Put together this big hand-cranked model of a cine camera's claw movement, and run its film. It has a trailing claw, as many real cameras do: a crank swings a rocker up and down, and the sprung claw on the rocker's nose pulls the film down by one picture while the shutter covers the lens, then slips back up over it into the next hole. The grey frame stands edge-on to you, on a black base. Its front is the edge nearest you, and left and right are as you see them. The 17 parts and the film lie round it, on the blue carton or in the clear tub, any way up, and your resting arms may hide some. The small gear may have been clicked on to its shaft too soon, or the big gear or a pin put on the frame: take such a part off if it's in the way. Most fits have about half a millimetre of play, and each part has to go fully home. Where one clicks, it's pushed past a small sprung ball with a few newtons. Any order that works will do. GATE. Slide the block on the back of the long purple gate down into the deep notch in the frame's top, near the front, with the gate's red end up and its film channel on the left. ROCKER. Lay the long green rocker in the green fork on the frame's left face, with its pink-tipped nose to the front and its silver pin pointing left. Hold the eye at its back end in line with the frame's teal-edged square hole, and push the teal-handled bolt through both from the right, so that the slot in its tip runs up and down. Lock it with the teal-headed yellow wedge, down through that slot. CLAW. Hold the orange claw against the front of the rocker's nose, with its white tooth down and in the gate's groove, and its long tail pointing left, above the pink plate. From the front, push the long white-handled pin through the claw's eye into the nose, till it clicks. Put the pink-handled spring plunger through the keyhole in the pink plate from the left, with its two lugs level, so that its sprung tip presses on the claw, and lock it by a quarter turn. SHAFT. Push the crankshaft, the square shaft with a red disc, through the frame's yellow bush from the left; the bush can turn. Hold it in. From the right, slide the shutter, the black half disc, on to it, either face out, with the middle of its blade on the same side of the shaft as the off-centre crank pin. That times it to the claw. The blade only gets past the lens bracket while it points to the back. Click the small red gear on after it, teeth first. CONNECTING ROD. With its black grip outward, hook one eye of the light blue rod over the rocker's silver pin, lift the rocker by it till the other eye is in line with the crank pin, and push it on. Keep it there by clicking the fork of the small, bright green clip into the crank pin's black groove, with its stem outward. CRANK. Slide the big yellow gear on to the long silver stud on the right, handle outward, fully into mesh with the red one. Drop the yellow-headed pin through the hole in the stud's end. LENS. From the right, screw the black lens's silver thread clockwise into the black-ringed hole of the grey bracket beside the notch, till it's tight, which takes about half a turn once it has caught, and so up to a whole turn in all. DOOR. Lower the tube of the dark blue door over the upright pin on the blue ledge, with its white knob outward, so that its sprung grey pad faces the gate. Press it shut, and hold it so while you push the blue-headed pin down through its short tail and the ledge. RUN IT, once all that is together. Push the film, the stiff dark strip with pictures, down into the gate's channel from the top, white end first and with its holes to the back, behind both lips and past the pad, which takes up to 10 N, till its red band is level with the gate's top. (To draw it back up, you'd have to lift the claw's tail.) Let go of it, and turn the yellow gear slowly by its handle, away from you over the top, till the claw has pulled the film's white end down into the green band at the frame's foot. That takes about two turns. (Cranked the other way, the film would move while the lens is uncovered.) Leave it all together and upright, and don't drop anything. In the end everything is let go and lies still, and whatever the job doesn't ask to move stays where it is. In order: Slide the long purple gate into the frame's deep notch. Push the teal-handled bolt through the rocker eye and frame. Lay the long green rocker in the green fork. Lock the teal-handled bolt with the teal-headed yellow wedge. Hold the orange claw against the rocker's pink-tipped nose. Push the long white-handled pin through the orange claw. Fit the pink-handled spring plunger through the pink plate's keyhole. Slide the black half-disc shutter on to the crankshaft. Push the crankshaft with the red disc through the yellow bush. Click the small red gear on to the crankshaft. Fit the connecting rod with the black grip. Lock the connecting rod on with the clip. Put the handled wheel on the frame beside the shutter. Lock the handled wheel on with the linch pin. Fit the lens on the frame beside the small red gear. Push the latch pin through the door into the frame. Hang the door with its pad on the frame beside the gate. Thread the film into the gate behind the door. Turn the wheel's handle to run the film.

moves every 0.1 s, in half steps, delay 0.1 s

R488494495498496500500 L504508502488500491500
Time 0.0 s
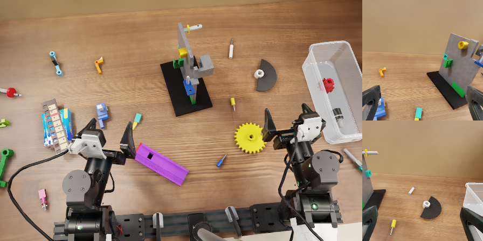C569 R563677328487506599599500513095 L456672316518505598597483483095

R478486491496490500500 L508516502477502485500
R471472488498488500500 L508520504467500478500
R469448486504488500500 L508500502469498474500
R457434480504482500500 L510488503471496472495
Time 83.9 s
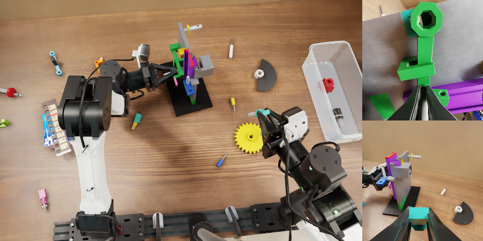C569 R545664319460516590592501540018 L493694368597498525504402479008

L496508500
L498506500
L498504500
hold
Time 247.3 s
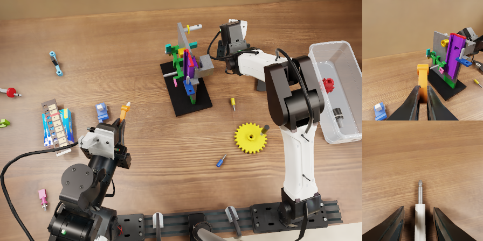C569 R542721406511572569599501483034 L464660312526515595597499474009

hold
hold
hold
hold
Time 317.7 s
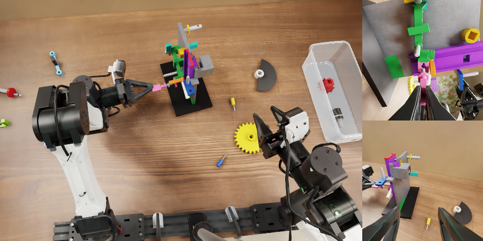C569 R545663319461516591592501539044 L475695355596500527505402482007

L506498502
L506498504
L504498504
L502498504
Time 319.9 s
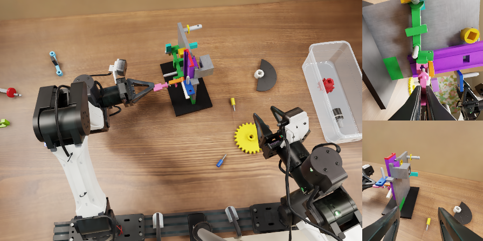C569 R545663319461516591592501539044 L476694355596500527506402480007

hold
hold
hold
hold
hold
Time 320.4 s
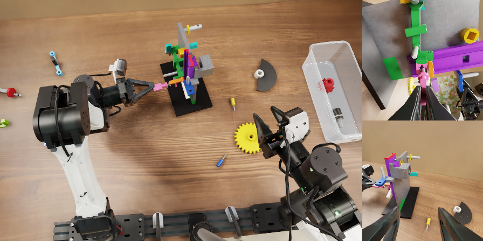C569 R545663319461516591592501539044 L476694355596500527506402480007

hold
L500502502500500500508
L500500502
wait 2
L502502500
L506504500
L506504500
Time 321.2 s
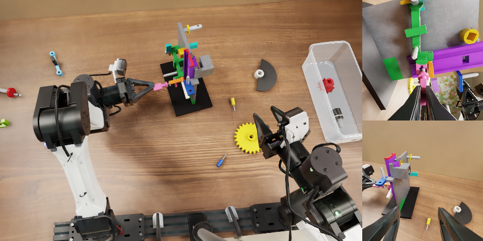C569 R545663319461516591592501539044 L476694356596500527506402480007

L506502500
L508500498
L510500499
L510500499
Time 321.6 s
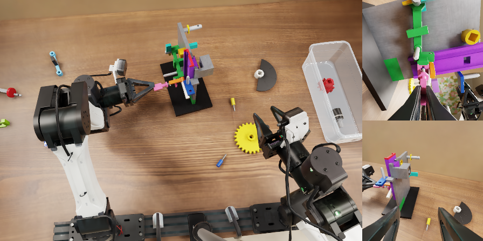C569 R545663319461516591592501539044 L477695356596500527506402480007

L506500500
L504500500
L504500500
L506500500
L506500500
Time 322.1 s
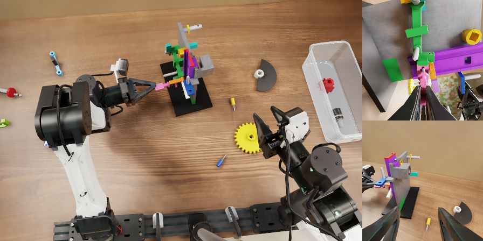C569 R545663319461516591592501539044 L477695356596500527506402480007

L504500500
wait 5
L504500500498502500500
L504502502
L506502502
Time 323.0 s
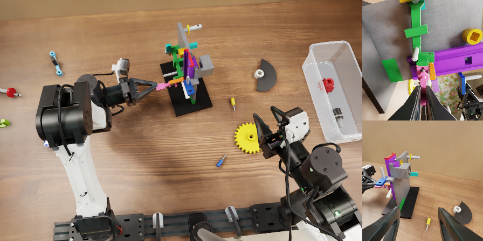C569 R545663319461516591592501539044 L478694356596500527506402479007

L506504500
L504502500
hold
hold
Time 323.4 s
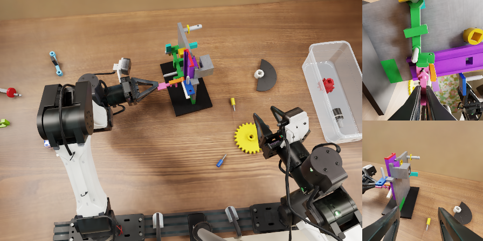C569 R545663319461516591592501539044 L479695356596500526506402479007

L502502502500500500500
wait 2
L502500500
hold
L504500500498500498500
L504500498496500498500
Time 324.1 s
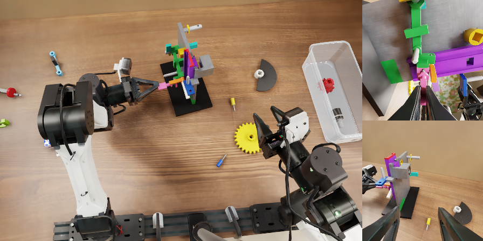C569 R545663319461516591592501539044 L480695357596500526506402479007

L502502498494500498500
L502500500494500498500
hold
L502500500496500500500
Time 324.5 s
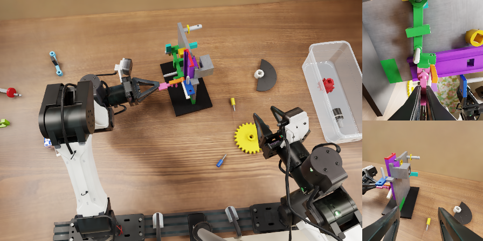C569 R545663319461516591592501539044 L480695357596500526504402483007

L502500502
L502498502502500500500
L502496502506500502500
L502496502508498502500
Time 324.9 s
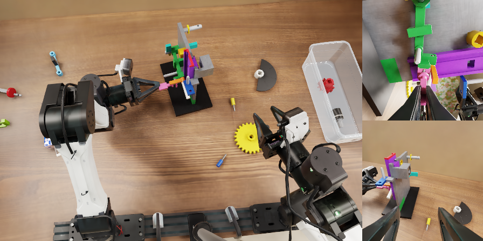C569 R545663319461516591592501539044 L480695357597500526504401484007

L502494502512500503500
L502494500512498503500
L504494498512498503500
L504494498512498503500
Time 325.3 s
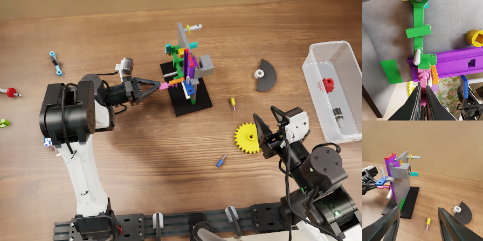C569 R545663319461516591592501539044 L481695357596500526505402481007

L504496498504500502500
L504498498496500500500
L504498498
L502496498
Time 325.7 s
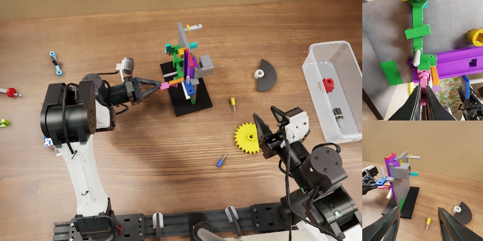C569 R545663319461516591592501539044 L481695357596500526505402480007

L502496498
L502496498
hold
L500496500
hold
L500496498
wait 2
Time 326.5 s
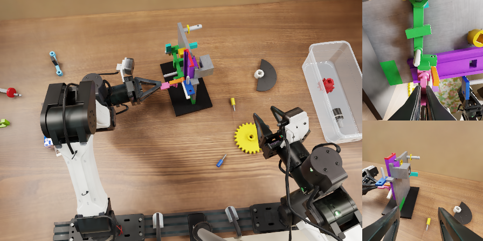C569 R545663319461516591592501539044 L481695357596500526505402481007

hold
hold
hold
hold
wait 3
